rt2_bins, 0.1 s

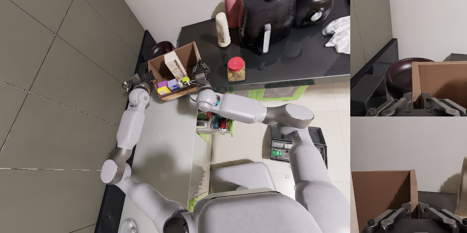R 769 12 177, 99 -3 -15, -3 -100 -1, 11. L 818 316 193, 90 -3 -42, -3 -100 -1, 11. Camera 149 -43 848, 41 31 -86, -13 -91 -39

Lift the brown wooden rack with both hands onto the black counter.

0 133 119 127 128 127 120 255 143 117 128 128 127 120 255
